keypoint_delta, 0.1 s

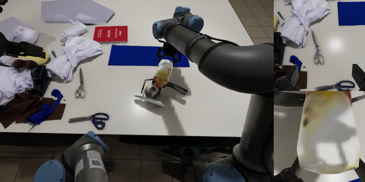R 185 659 547, -14 90 -41, -94 0 33, 84. L -363 322 313, -1 86 51, 100 3 -3, 87. Camera 765, -1 88 47, 100 1 0

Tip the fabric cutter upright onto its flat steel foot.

R489457469470510537547510510
